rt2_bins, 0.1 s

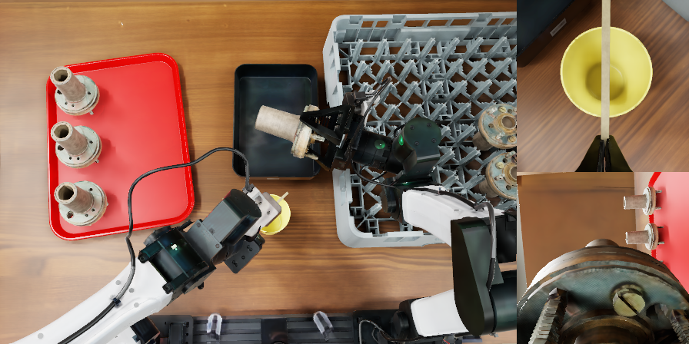R 335 -60 212, 33 94 -1, -4 0 -100, 93. L 181 43 123, 32 -37 -87, -75 -66 0, 4. Camera 42 30 909, 30 -1 -95, -3 -100 0

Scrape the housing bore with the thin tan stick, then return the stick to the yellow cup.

0 128 128 128 128 128 128 114 129 128 124 131 130 128 255
